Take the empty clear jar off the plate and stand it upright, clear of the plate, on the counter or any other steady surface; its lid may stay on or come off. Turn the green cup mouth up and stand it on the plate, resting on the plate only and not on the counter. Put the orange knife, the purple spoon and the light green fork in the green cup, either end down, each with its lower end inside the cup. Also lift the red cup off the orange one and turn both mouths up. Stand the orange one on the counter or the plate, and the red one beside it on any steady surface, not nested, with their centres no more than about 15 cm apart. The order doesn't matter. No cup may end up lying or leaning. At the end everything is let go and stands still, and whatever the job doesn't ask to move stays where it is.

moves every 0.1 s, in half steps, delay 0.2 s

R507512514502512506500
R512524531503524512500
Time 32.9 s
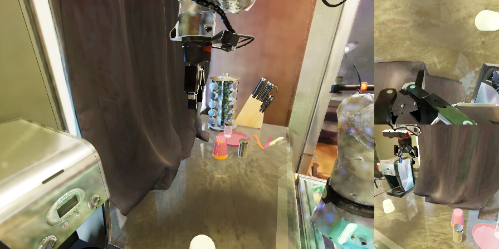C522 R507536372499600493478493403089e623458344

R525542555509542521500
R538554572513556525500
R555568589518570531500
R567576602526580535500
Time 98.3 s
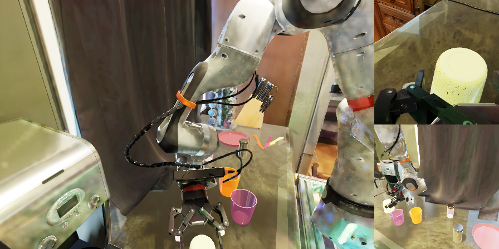C522 R510610319512545411401501487089e562477362

R502516498
R502514498506500502460
R504512496504500500460
R504508498502500500460
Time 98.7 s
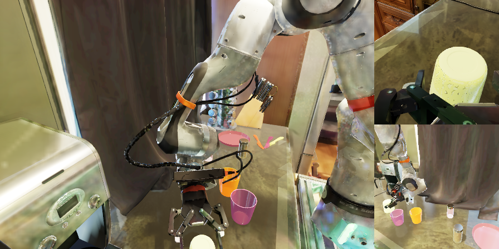C522 R509611319511546412401501488087e562477362

R506506500502500500460
R504502502500502500460
R504502504500502500460
R504502504502500500460
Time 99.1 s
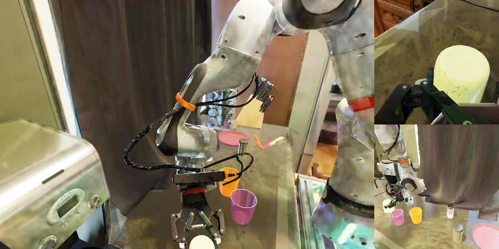C522 R509612318511547412401501488067e561477362

R506502504502500500460
R506502504
R506502504
R504502504
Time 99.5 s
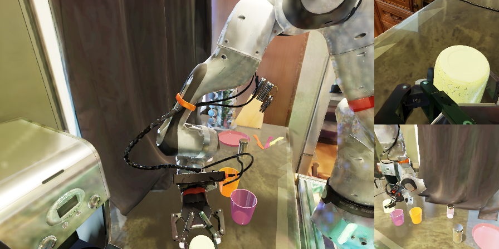C522 R509612318511547412401501488067e561477361

R504502502
R504502502
hold
hold
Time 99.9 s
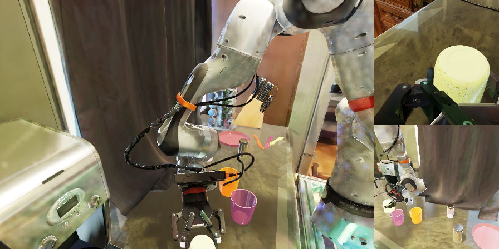C522 R510612318511547412401501488067e562476361

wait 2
R500486500514498501490
R500470502526498503490
R497456512546502504490
R495444522558504503490
R492442542570508504490
R491442552574512504490
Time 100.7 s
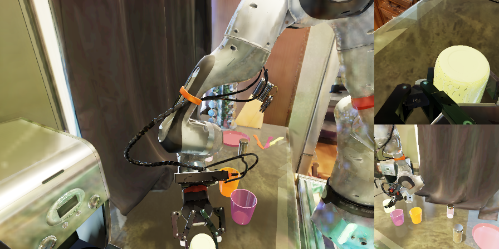C522 R509611320509562422401499488067e569471357

R491450560574516504490
R491458560572518502490
R493468556566518500490
R493476550560518499490
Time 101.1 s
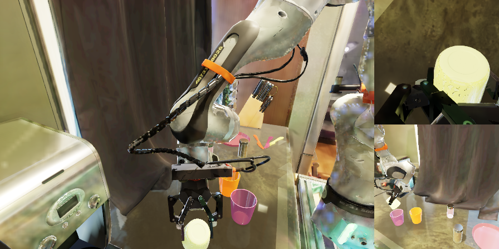C522 R506606331503588452400499493067e583463350

R494482544554516499490
R494486540548516497490
R492488538544516496490
R492488538544516496490
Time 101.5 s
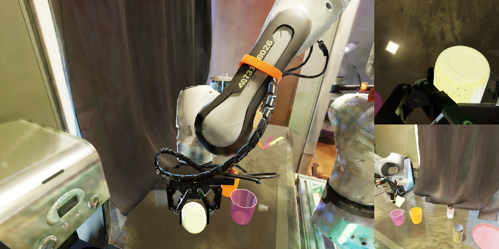C522 R505604339500598482400499498066e590460348

R490490540544516496490
R490490542546516496490
R485492547550518495490
R483494555554520493490
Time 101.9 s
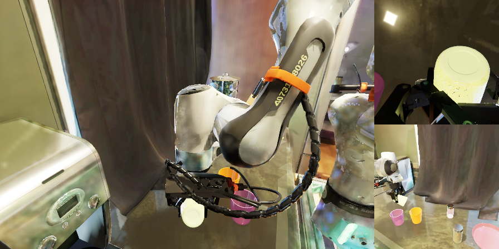C522 R504604345499600505400499502066e591460348

R477504565563522489490
R470512573571522490490
R464524570569522490490
R459532564563520491490
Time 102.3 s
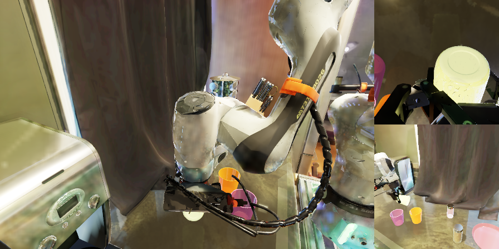C522 R505604352503595532400500508066e587462347

R457542548546518494490
R456548536532514496490
R458546528520510499490
R463538526516508499490
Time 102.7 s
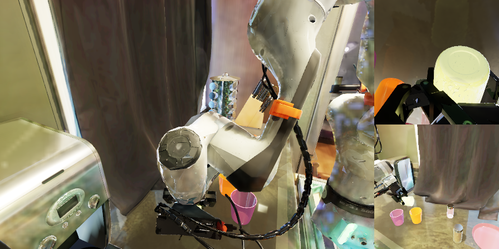C522 R503611358508585552401501513066e576466345

R469528524514508501490
R473520523512508501490
R481508519510508503490
R489502517510506503490
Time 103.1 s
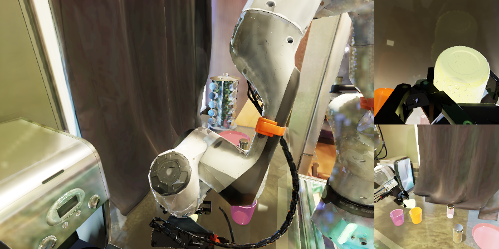C522 R501617358509584554401502514067e569470345

R491502518508506502522
R491502518508506500522
R491502518508506500522
R491500518508506500516
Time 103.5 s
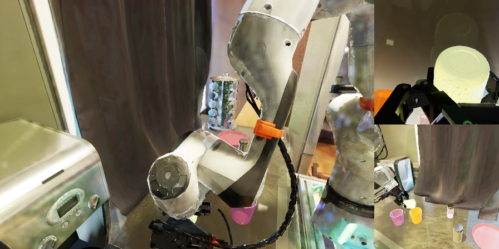C522 R501617359509583554401502514072e568471345

R489496517508506502507
R487494517508506502500
R487494515508504502500
R489496511506504500500
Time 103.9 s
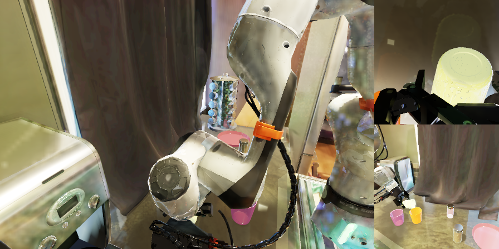C522 R502618359510583555401501516089e567471345

R492498506
R494500502
hold
hold
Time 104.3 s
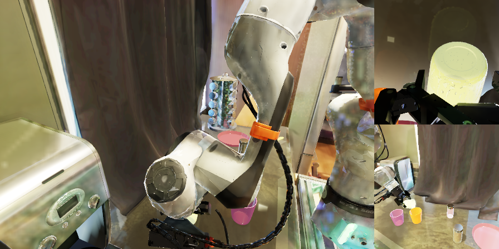C522 R500617361510581557401500517089e566472345

R502492498486500503500
R504484498470500504500
R504476498449500509500
R512466501433498510500
